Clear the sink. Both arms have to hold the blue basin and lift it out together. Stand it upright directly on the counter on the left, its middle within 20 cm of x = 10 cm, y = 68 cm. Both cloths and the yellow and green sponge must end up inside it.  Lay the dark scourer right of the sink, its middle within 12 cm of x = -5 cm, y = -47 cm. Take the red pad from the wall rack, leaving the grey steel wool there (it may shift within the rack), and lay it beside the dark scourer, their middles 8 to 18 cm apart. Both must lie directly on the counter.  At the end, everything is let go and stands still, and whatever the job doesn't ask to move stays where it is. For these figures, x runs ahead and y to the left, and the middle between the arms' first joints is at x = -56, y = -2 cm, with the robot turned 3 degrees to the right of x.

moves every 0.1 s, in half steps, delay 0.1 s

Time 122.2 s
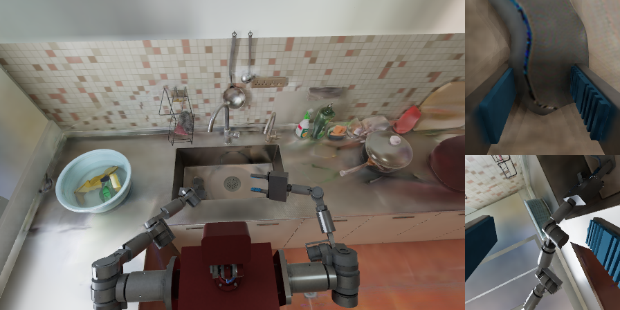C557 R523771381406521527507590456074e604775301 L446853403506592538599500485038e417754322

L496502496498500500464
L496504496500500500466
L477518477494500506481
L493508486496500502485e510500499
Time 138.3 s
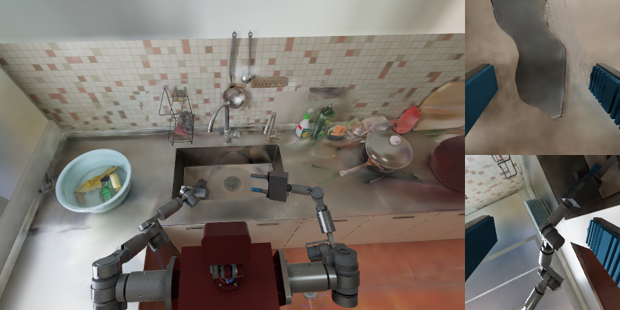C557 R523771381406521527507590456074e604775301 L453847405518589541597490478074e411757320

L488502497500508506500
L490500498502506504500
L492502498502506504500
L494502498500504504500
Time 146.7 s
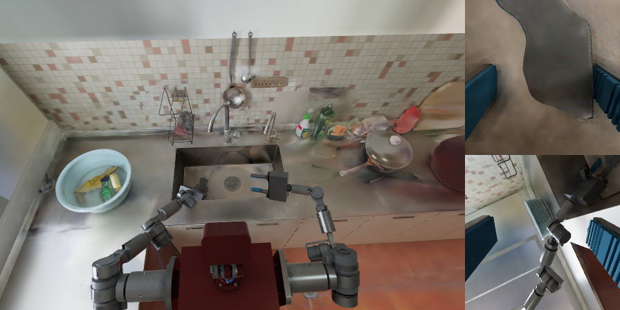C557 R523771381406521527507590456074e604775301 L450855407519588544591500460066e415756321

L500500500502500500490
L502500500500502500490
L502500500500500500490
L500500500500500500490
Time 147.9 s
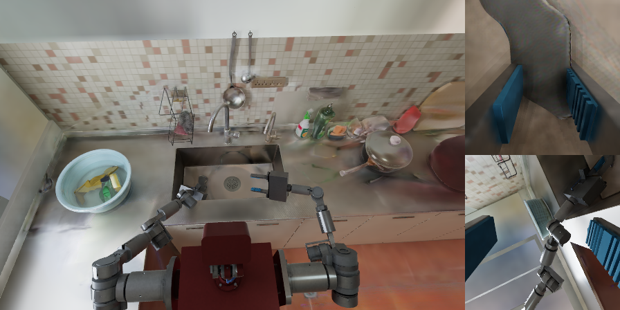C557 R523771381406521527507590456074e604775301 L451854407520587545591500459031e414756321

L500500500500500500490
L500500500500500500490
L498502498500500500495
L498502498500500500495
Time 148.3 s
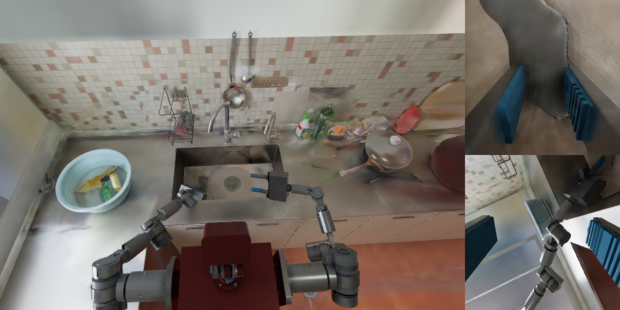C557 R523771381406521527507590456074e604775301 L451854408520587545591500459028e414756320

L500502498500500500495
L500502498500500500505
hold
hold
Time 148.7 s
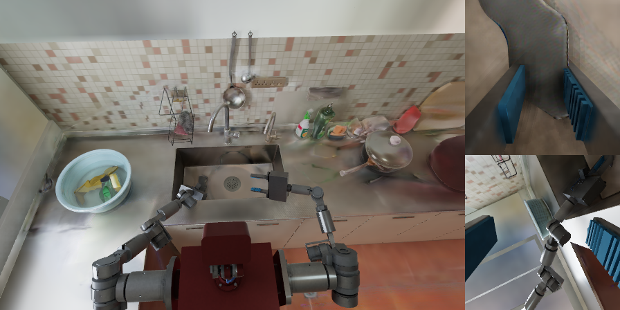C557 R523771381406521527507590456074e604775301 L451854408520587546591500459028e413757320

hold
L498498498
L498496498
L498496500
L500494500498500500505
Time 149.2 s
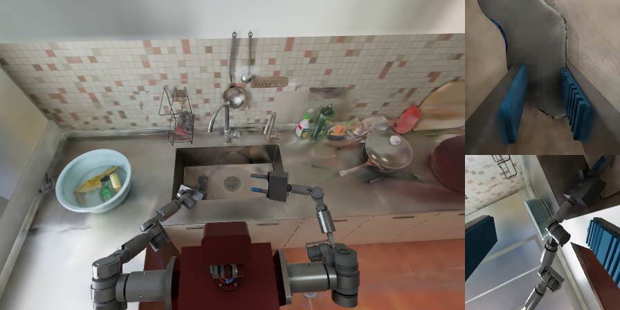C557 R523771381406521527507590456074e604775301 L451853407520587545591500459026e412757320

L500494500
L500494500500500500505
L500494500
L498494498500500500505
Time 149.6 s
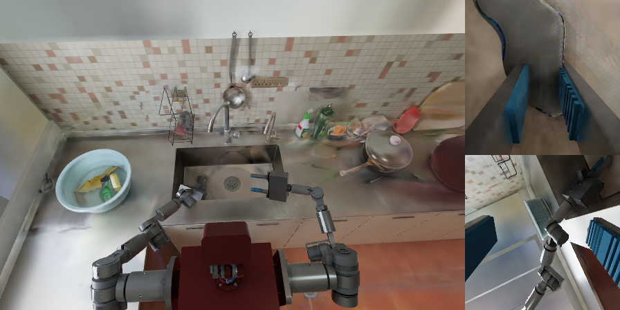C557 R523771381406521527507590456074e604775301 L450852407520587544591500459021e411757320

L500492500
L500494500500500502505
L500492500
L500490500500500500505
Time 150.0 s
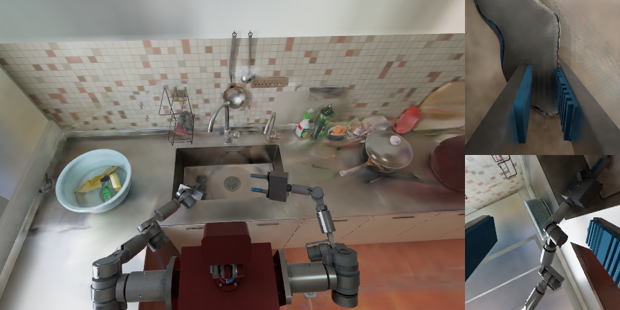C557 R523771381406521527507590456074e604775301 L450851407519587544591500459016e410758319

L498490500
L500490500500500500505
L500488500
L500500500500500500505
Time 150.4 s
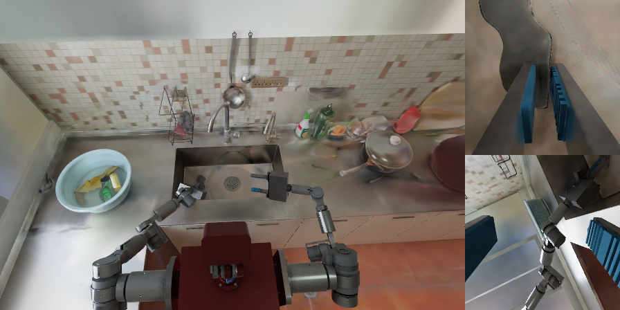C557 R523771381406521527507590456074e604775301 L450848407520587545591500460011e408758319

L500500500
L502496500500500500505
hold
L500500500500500500505
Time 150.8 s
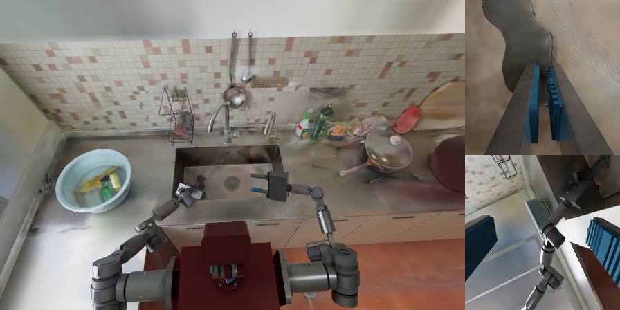C557 R523771381406521527507590456074e604775301 L450848407519588544592500460006e408759319

hold
L500500500500500500505
hold
L500498500500500500505
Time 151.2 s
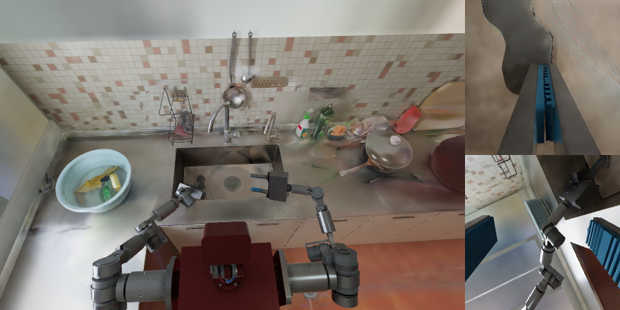C557 R523771381406521527507590456074e604775301 L450848407519588544592500460000e408759319

hold
hold
hold
hold
L506498502500494492540
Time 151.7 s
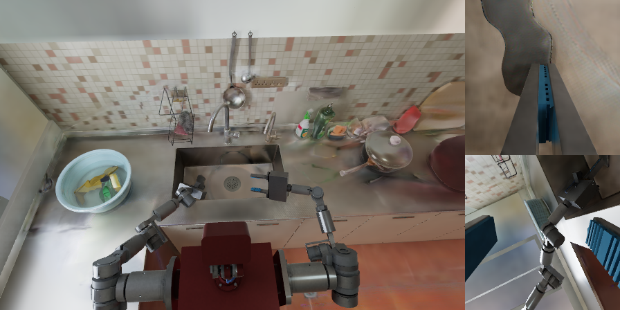C557 R523771381406521527507590456074e604775301 L450848407519588544592500460000e408759319

L512496507499488484540
L514494507499486482540
L516490509499484480534
L512496507499484482518
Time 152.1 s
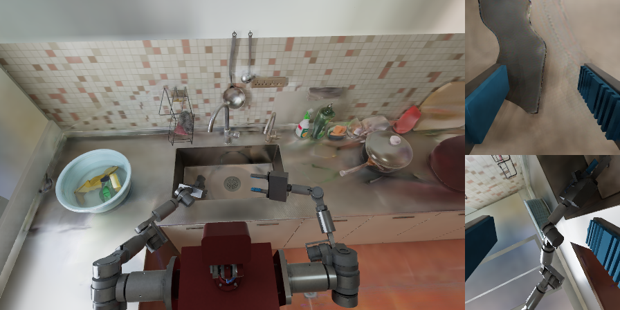C557 R523771381406521527507590456074e604775301 L453847408526585546594488469071e407759318

L514494509499486482500
L514494507499486482500
L512492507499486482500
L512494507499486482500
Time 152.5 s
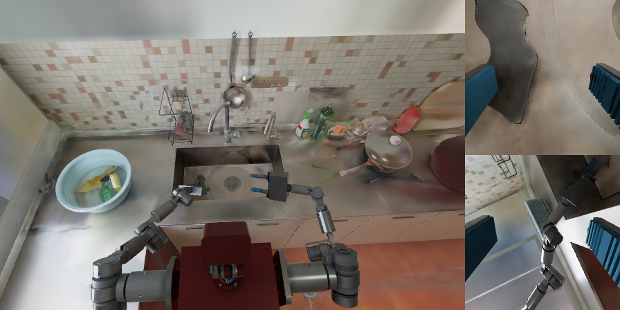C557 R523771381406521527507590456074e604775301 L455846410532582548595475480074e407761317

L514494509499484482500
L508508504501492488500
L504520502
L500522502
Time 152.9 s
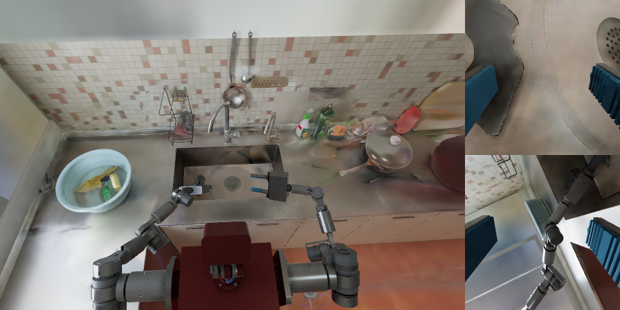C557 R523771381406521527507590456074e604775301 L457848411536579550593466486074e409761317

L500518504
L504508504
L502504502
L502504498496494504500
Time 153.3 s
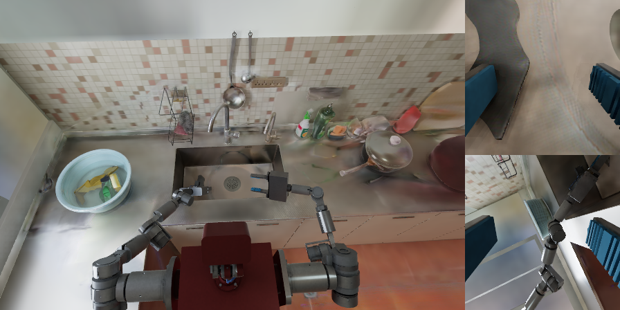C557 R523771381406521527507590456074e604775301 L457850412536578551593466486074e412758319

L504504496492490506500
L506502494494488506500
L508500492492482504500e510498502
L506504490492484506500e516492505
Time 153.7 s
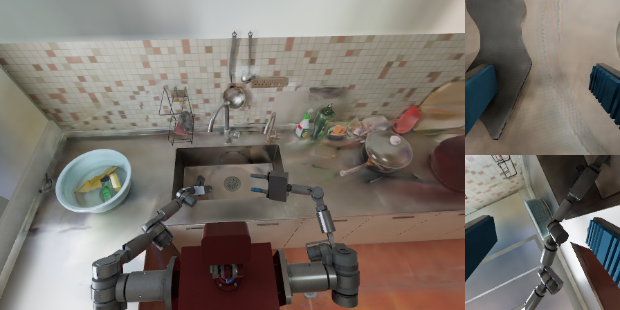C557 R523771381406521527507590456074e604775301 L459850411529582550595468498074e416757320

L506502490492482506500
L506502490494482504500
L506502490496482504500
L502490494498490502500
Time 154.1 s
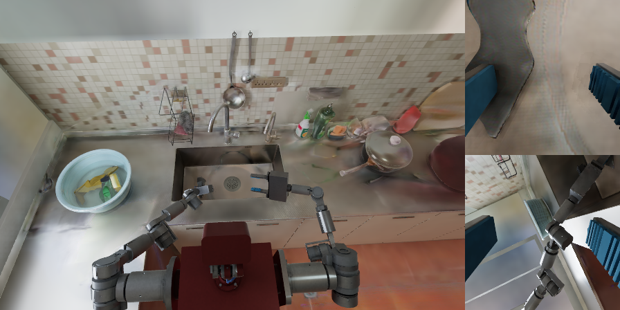C557 R523771381406521527507590456074e604775301 L460850409519585549595471514074e419756320

L502476498
L500474500
L498484500
L488496495498510508500
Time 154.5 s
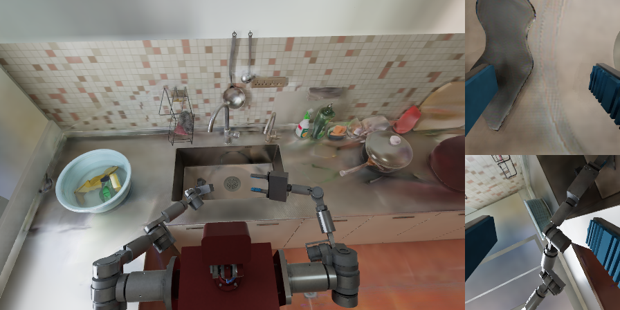C557 R523771381406521527507590456074e604775301 L460846408518585549595471515074e416758318

L478504491497520514500
L486504493500512508500
L486502497500512506500
L484502495500516510500
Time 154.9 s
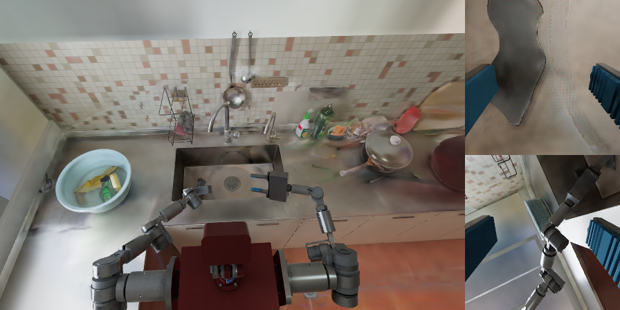C557 R523771381406521527507590456074e604775301 L457847406518587545598479503074e414758319

L484502493500514510500
L486502495498514508500
L486500495498512508500
L488498497500512508500
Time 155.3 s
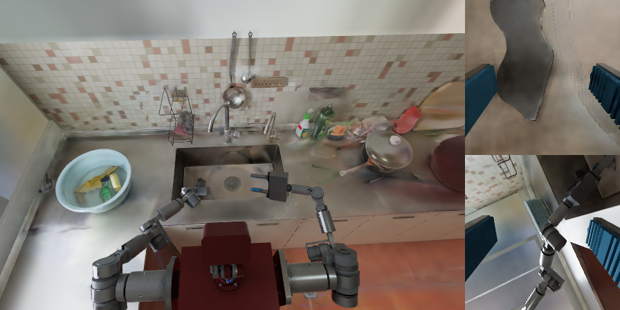C557 R523771381406521527507590456074e604775301 L454847406516589543599485493074e412758320

L488502497500510506500
L490502498500510504500
L490502496500510506500
L492500498500508506500
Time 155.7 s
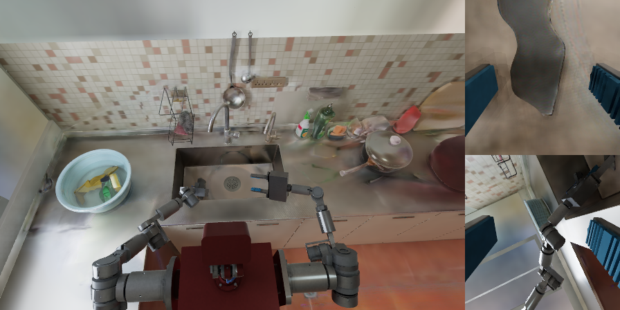C557 R523771381406521527507590456074e604775301 L451848404515590541598490485074e410758320

L492500498500508504500
L492500498500506504500e502506494
L494502498500506504500e506506494
L496500500
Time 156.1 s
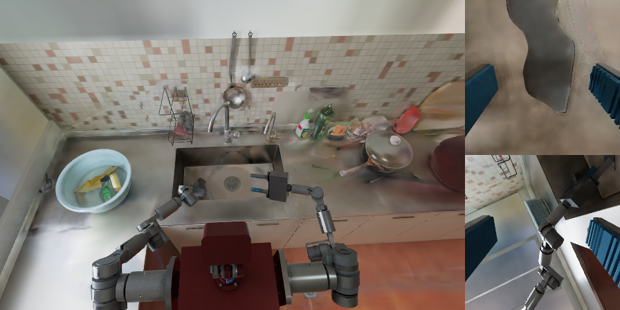C557 R523771381406521527507590456074e604775301 L449848405514590541598494480074e410758320

L496500498500504502500
L496500498500504504500
L494502498500504504500
L496500498500504502500
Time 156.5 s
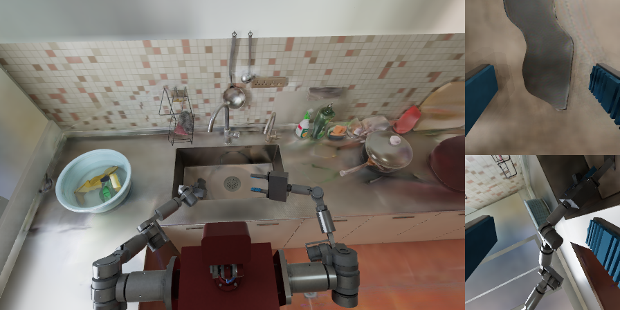C557 R523771381406521527507590456074e604775301 L449848404514591540597496477074e409758320

L496500498500504502500
L496500500500504502500
L496502498498504504500
L494502498500506504500
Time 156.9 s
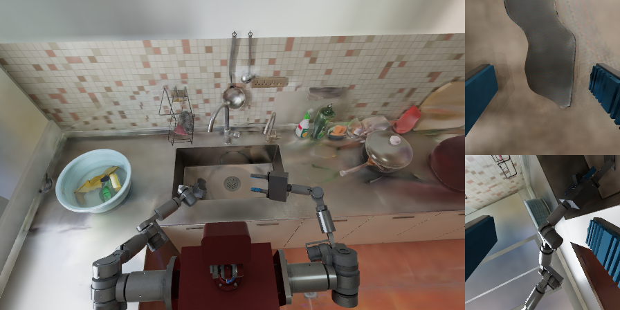C557 R523771381406521527507590456074e604775301 L448848404513591539597497474074e409758320

L494500500
L496500498500504502500
L496500498498504504500
hold
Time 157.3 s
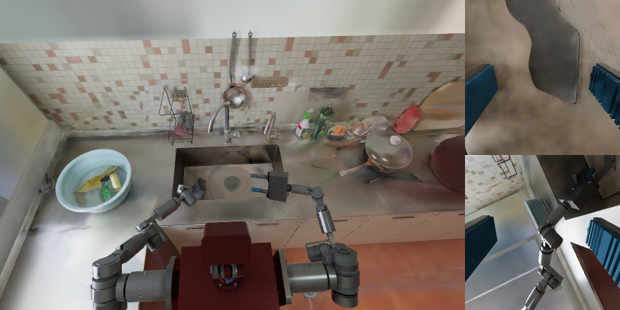C557 R523771381406521527507590456074e604775301 L447848403513591538596499471074e409758320

hold
hold
hold
L494504502502500502500
L490506503
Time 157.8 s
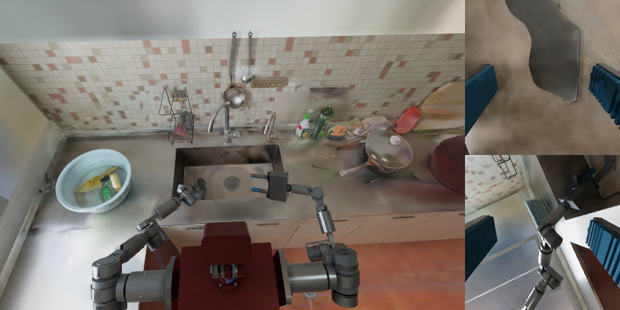C557 R523771381406521527507590456074e604775301 L447848404512591539596500470074e409757320

L490506503502500504500
L490504503
L494508502
L500510500
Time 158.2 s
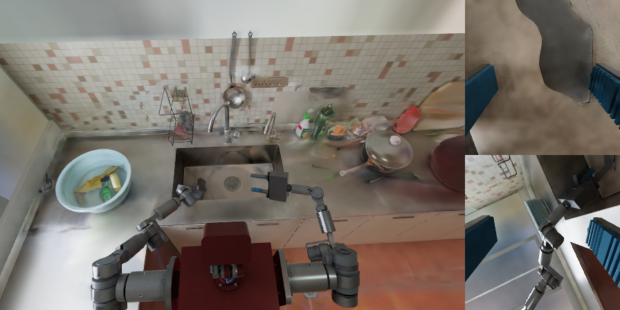C557 R523771381406521527507590456074e604775301 L444850404509591539596503471074e409757320

L502506500
L500506502
L500508502
L500506500
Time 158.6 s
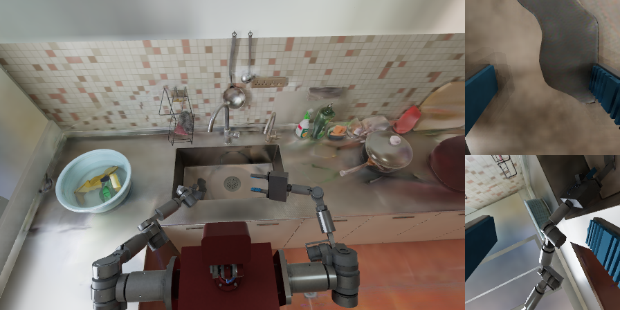C557 R523771381406521527507590456074e604775301 L444852404509592539596503471074e411757320

L500506500
L500506500
L500504500
L500504500
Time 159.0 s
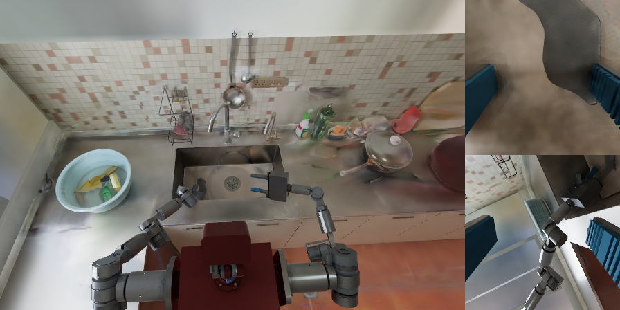C557 R523771381406521527507590456074e604775301 L445853404510591539596503470074e412757320

L500504500
L500504500
L500504500
hold
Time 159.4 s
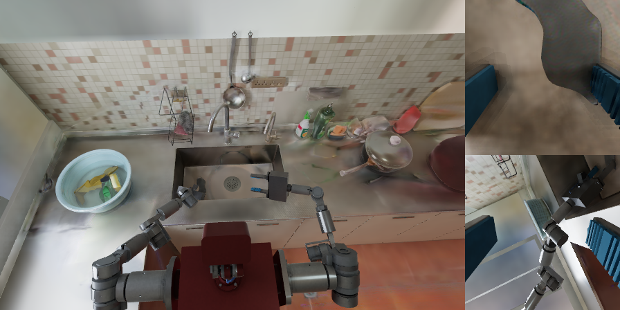C557 R523771381406521527507590456074e604775301 L445854404510591539595503470074e413756321

L500504500
L500506500
hold
L500504500
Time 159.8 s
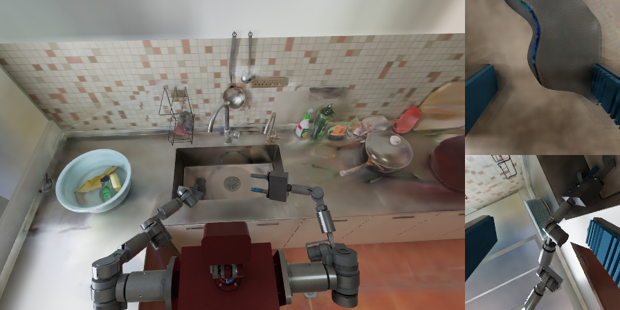C557 R523771381406521527507590456074e604775301 L445854405510591540595503470074e414755321

L498506500
hold
hold
hold
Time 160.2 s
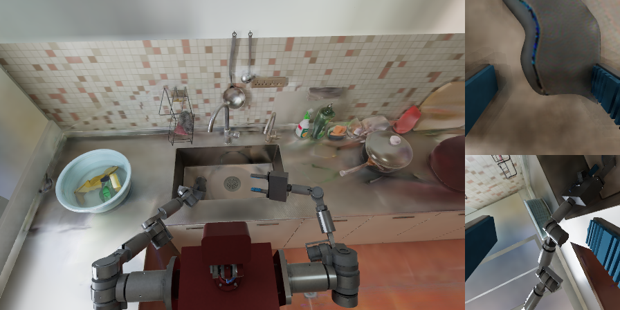C557 R523771381406521527507590456074e604775301 L445854405510591540595503470074e415755321

hold
L500502498
L502504496
L500504496
L500504498
L500506496
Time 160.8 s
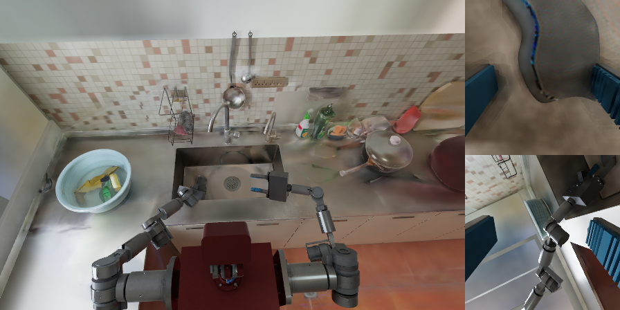C557 R523771381406521527507590456074e604775301 L446854405511591541595502470074e415755321

L498504498
hold
hold
hold
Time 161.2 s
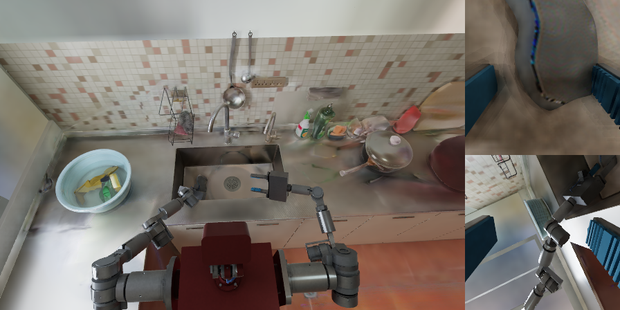C557 R523771381406521527507590456074e604775301 L447854405511591541595502470074e416755321

hold
hold
L498504498
L496504498
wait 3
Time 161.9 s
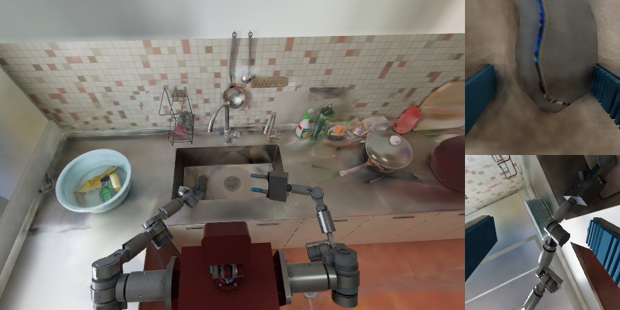C557 R523771381406521527507590456074e604775301 L446855405511591541595502470074e416755321

hold
L500500500500500500460
L500500500500500500460
L498500500500500500460
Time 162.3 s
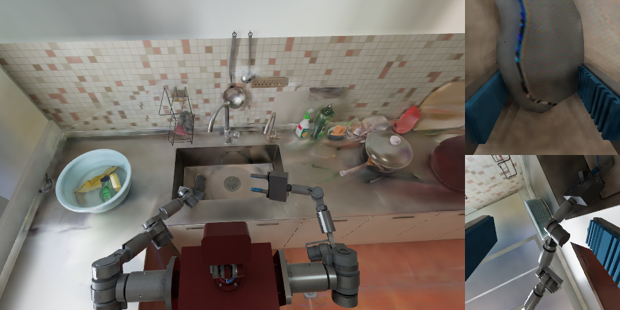C557 R523771381406521527507590456074e604775301 L446855405511591540595502470040e416755322

L500500500500500500461
L502500500500500500477
L490506494498498502492
L494502496
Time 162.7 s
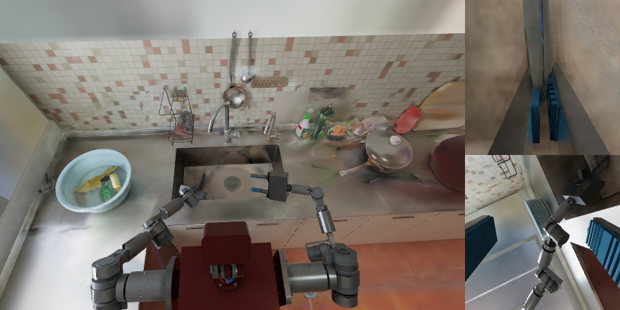C557 R523771381406521527507590456074e604775301 L448853406512590542595502469005e416754322

L492504496
L494504496
L496504496
L494504496
L496504496
L496506496
L494504496
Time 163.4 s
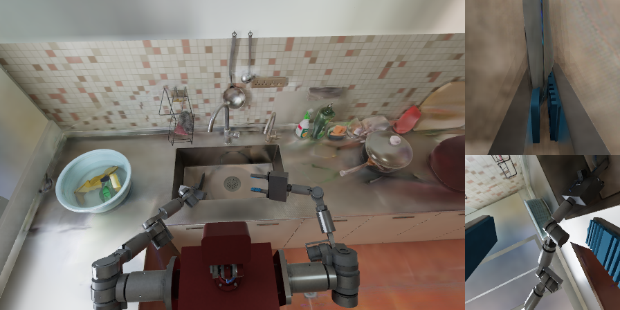C557 R523771381406521527507590456074e604775301 L448853406512590542595502469005e415755321

L496504496
L496504496
L496504496
L494504496
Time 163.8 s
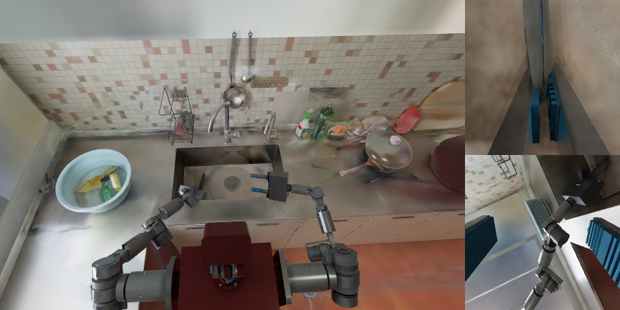C557 R523771381406521527507590456074e604775301 L448853406512590542595502469005e415755321

L496504496
L496504496
L496504496
L496504496
L502498496e498504496
L514482495498502500497e494512492
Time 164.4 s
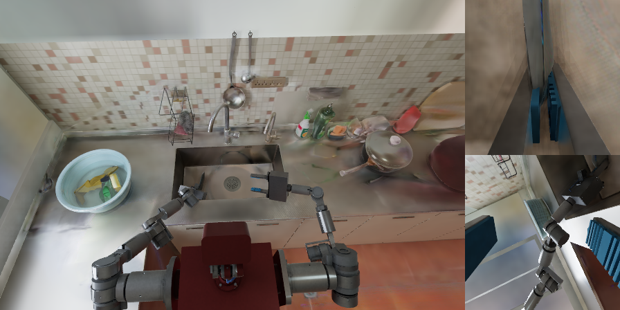C557 R523771381406521527507590456074e604775301 L447853406511590541595503469005e415756321

L522460495498502498497e489518487
L516440503e489520483
L498432508e493518484
L486436509502498500497e493516486
